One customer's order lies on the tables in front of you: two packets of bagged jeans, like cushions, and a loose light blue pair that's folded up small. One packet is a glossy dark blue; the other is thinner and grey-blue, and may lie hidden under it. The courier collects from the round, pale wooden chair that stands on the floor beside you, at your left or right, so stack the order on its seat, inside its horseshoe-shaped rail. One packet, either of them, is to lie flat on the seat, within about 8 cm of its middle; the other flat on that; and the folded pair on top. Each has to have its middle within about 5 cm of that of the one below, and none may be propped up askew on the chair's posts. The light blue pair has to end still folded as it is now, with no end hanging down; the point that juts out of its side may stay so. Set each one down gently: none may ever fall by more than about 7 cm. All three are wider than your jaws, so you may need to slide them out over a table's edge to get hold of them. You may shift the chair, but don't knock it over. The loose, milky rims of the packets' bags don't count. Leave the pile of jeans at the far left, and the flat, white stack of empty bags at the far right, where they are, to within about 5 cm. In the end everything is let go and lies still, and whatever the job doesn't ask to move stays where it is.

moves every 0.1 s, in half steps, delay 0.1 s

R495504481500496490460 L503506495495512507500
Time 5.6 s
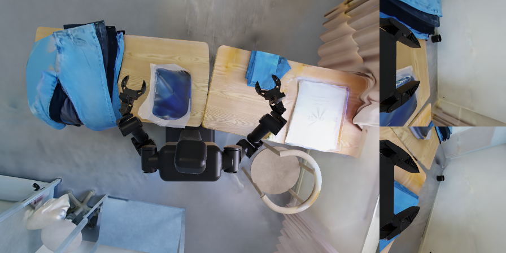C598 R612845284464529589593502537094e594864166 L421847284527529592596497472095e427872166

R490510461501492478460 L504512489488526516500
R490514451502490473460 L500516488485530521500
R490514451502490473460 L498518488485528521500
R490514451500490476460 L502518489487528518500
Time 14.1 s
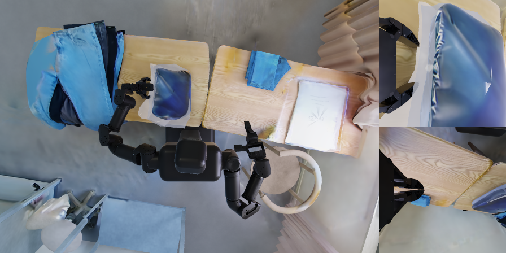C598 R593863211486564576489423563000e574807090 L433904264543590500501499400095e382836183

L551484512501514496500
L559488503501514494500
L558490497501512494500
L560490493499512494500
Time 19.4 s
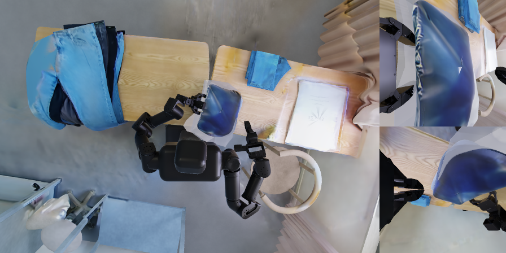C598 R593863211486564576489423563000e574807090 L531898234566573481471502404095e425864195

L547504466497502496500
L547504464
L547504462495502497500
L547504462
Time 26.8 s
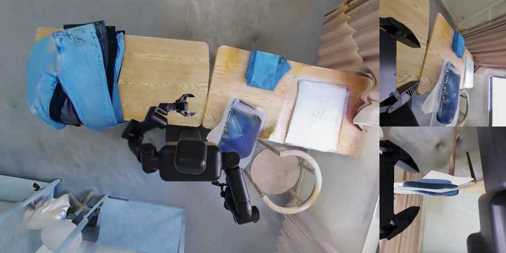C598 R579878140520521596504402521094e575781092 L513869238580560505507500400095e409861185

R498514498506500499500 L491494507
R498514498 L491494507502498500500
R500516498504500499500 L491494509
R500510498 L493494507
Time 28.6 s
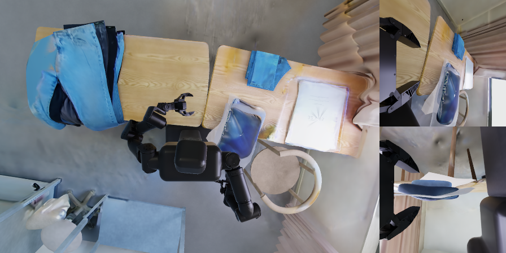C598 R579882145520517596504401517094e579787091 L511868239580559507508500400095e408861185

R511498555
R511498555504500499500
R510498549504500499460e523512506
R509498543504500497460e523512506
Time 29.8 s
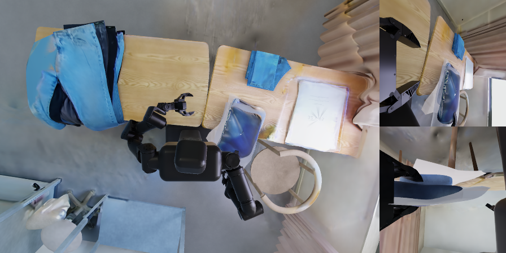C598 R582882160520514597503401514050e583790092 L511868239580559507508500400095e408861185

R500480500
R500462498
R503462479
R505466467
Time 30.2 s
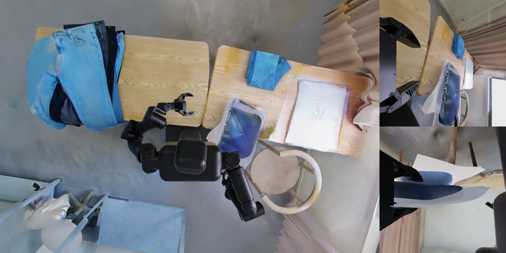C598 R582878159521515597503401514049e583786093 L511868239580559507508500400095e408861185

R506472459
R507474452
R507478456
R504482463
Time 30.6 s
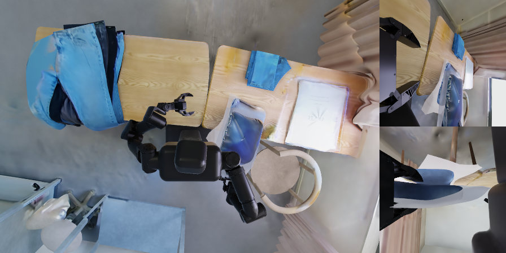C598 R583873151521514597503401514049e584780094 L511868239580559507508500400095e408861185

R504484471
R503490483
R502490488
R504488487e485490496
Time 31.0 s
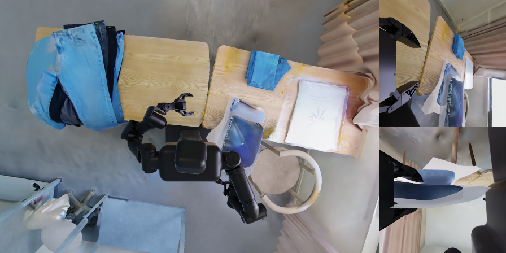C598 R584871145521515597503401514049e584778095 L511868239580559507508500400095e408861185

R504490485e483490497
R504492487
R502490488
R502490488
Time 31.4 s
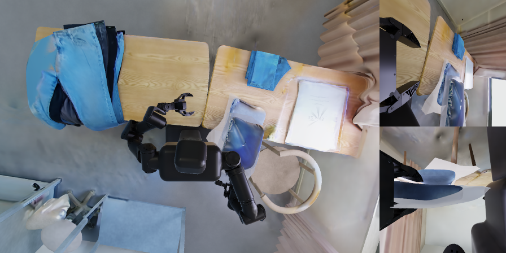C598 R584869143521515597503401514049e582776095 L511868239580559507508500400095e408861185

R502492488
R503494493
R502496498
R502496500e489498498
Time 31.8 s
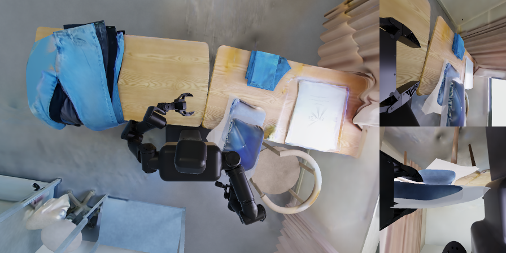C598 R584868141520515597503401514049e581775095 L511868239580559507508500400095e408861185

R502496500
hold
hold
hold
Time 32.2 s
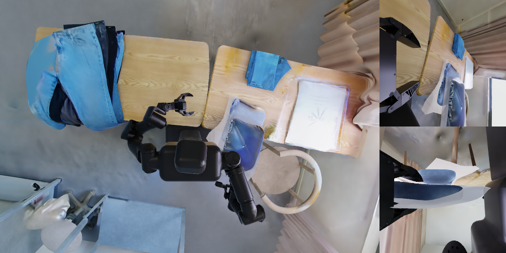C598 R584868141520514597503401514049e580775095 L511868239580559507508500400095e408861185

R523500506500510500490
R548502511500522500490
R553502512502526500490
R550502510502526500490
R549504502500528500490
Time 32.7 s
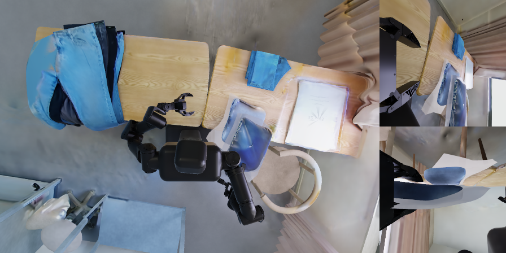C598 R594868142535515592505401514049e579775094 L511868239580559507508500400095e408861185

R546502495502530500490
R540500484502532502490
R539500478500536502490
R536500472500538502490
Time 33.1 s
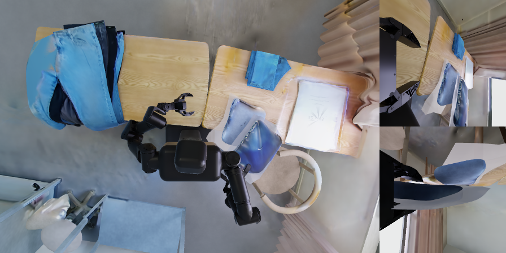C598 R603869139556515582509401512049e574775093 L511868239580559507508500400095e408861185

R535498468500538502490e490498500
R533500466500538502490e500498500
R532500471500536502490
R532500471500536500490
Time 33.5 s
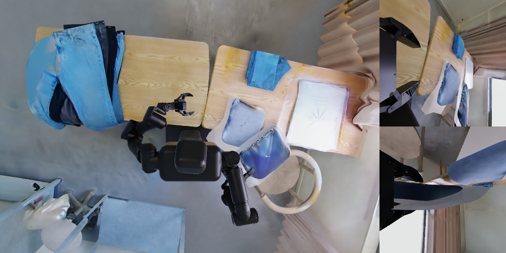C598 R612869131577516562513401510049e571774092 L511868239580559507508500400095e408861185

R535498468500536500490
R538498470502538500490e504500501
R538498470500538500490e516502501
R533500477500534502490
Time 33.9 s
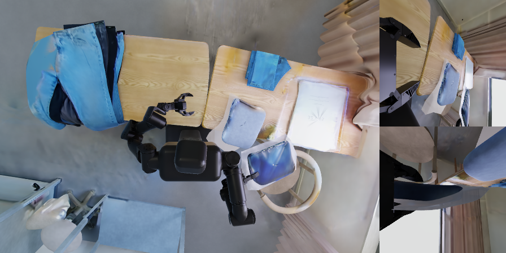C598 R619870123591517537516401506049e567774092 L511868239580559507508500400095e408861185

R534498474502536502490
R536496472502536500490e500508498
R538496472502536500490e512510498
R525496492502518498490
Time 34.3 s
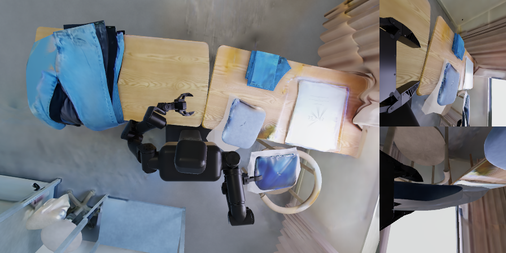C598 R626870115598519510519402502049e566775091 L511868239580559507508500400095e408861185

R521496493502516498490
R524498482500522500490e508510499
R524496484500522500490e516508499
R518494499502510498490
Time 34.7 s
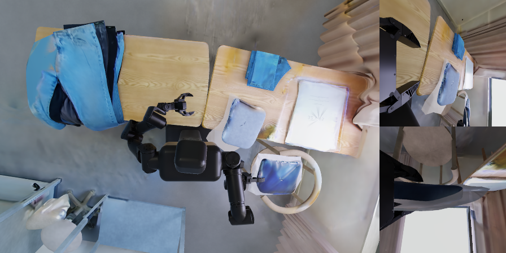C598 R630871111598520493520402499049e567777091 L511868239580559507508500400095e408861185

R516494498502508498490
R515496492500510498490
R515496494500510498490e514506500
R513498494502510498490e518506501
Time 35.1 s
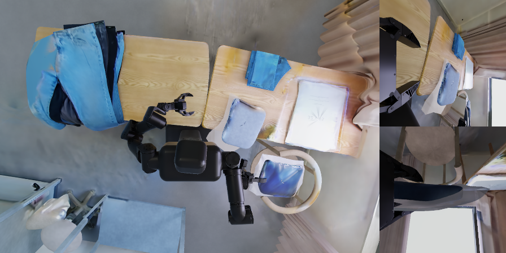C598 R633870109597520485520402497049e567779091 L511868239580559507508500400095e408861185

R515496496500508498490
R513496494500510498490
R514494496502508498490
R510496498e508500501
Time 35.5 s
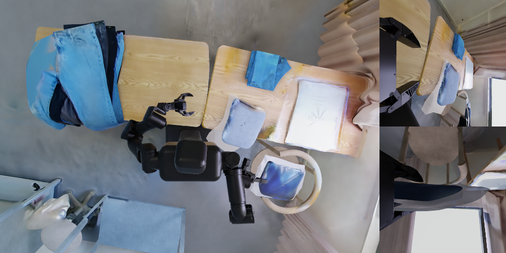C598 R635870107596520478519402496049e569780091 L511868239580559507508500400095e408861185

R506496501e511498502
R504496499
R502496498
R502496498
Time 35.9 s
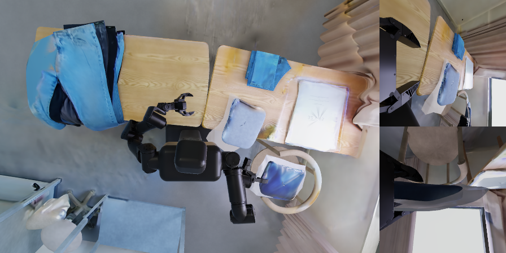C598 R635870108595520477519402495049e570781091 L511868239580559507508500400095e408861185

R502496500
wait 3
R511518494500500502490
R521540491501500506490
R525550490501500508490
R525548490501500508490
R525548490503500508490
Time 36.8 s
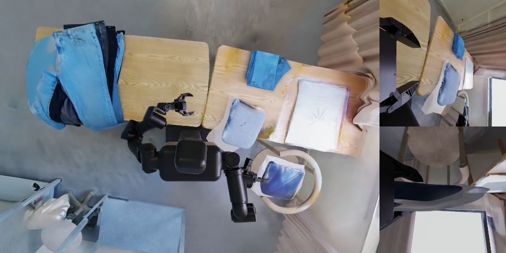C598 R639876106595522478522403495049e572784090 L511868239580559507508500400095e408861185

R523550490503500506490
R523550490501500506490e535530505
R523550490501500506490e537528506
R521550491501500506490
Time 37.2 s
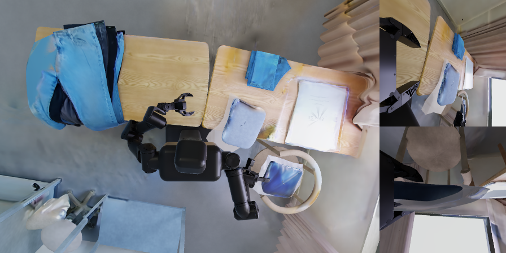C598 R644887103594527478527404494049e578791091 L511868239580559507508500400095e408861185

R517554489501502506490
R517554493501500506490
R515554494
R515554494501500504490
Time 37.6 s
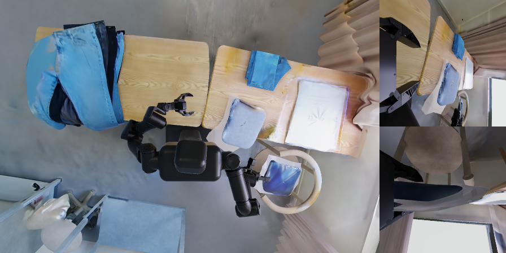C598 R648896101593530478530405493049e581797091 L511868239580559507508500400095e408861185

R513556494
R514554496
R514556496e518544513
R512556496e519544515
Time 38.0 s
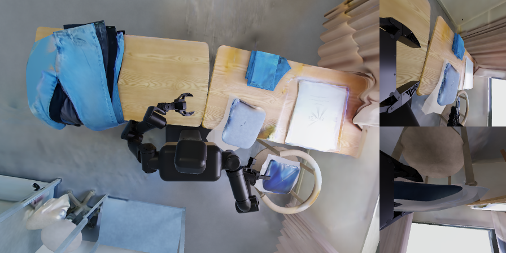C598 R651908100592532478531405493049e583807093 L511868239580559507508500400095e408861185

R512556498
R510556496
R512556498
R512556496
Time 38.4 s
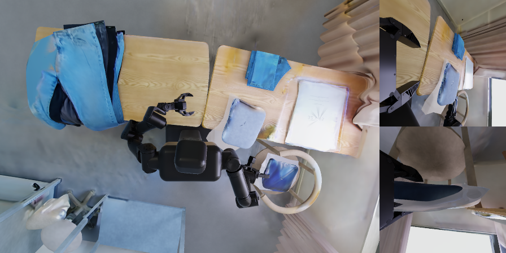C598 R654919099592532478531405493049e585817096 L511868239580559507508500400095e408861185

R512556498
R512556498
R512556498
R512556498
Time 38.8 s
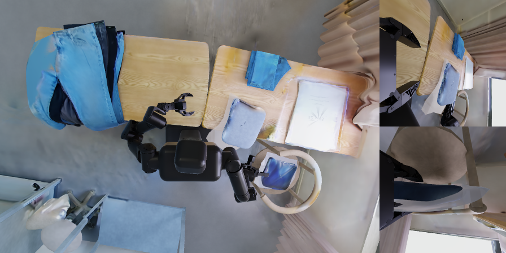C598 R657930098592532478531405493049e585827099 L511868239580559507508500400095e408861185

R512556496e507546529
R510556496503500506540e509542529
R512556498501500508540
R510556498502500514540
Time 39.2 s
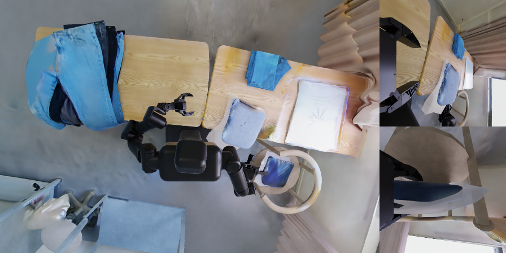C598 R659941097592533478532406492062e586836105 L511868239580559507508500400095e408861185

R506560501505500519523
R502534500502500512510
R500532500502500512500
R500540500504500514500
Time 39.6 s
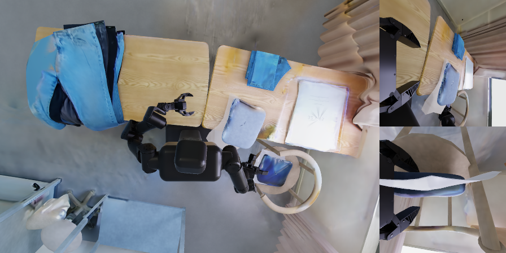C598 R661948097589541479539409491094e587840108 L511868239580559507508500400095e408861185

R504536499504502512500
R502524502501500508500
R501520504501500508500
R498522502502500510500
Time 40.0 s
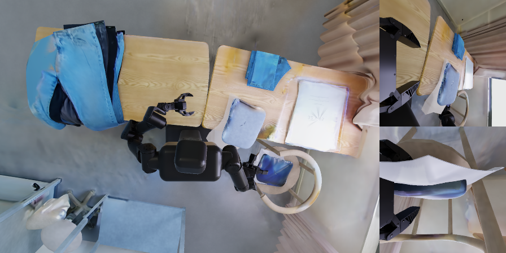C598 R662954096586547479546412489095e587843110 L511868239580559507508500400095e408861185

R500522502503500508500
R500520502503500506500
R500518502501500506500
R498518502501500508500
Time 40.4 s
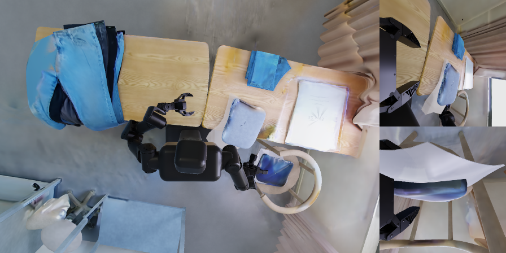C598 R662957096584551480549414488095e588844112 L511868239580559507508500400095e408861185

R500518502501500508500
R500514502
R499508504
R499506504
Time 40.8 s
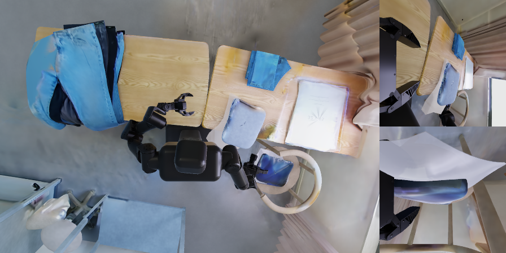C598 R662960096582553480552415488095e588845113 L511868239580559507508500400095e408861185

R499506504
R499506504
R498506502
R498504502
hold
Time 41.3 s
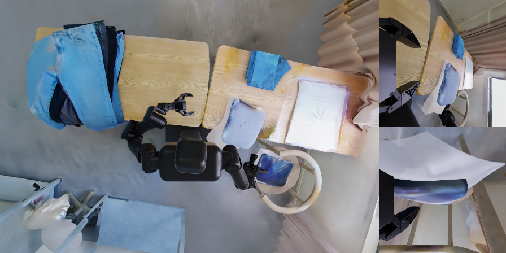C598 R662960096582554480553416488095e588845113 L511868239580559507508500400095e408861185

hold
R479502507
R458500515
R446502517
R446502515
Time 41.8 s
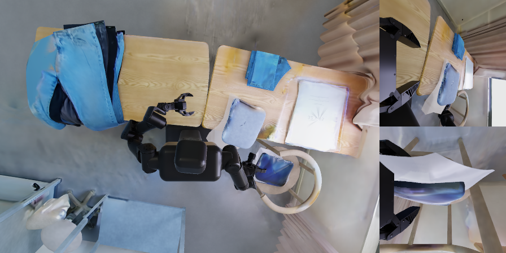C598 R659960098582554480552416488094e587844112 L511868239580559507508500400095e408861185

R450492514
R454482513
R465444510
R469414509
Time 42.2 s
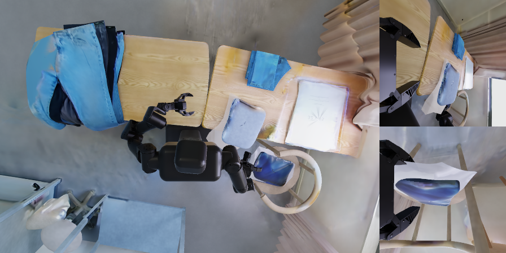C598 R648957102582554480553416488094e585839107 L511868239580559507508500400095e408861185

R479396509
R481396511502502498500
R485396510499504496500
R485398510499504494500
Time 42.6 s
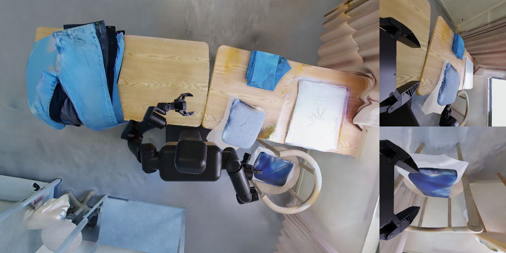C598 R643936103582553479552415487094e587821098 L511868239580559507508500400095e408861185

R488396512499504494500
R485398508499504496500
R487396510499504494500
R485396508499504494500
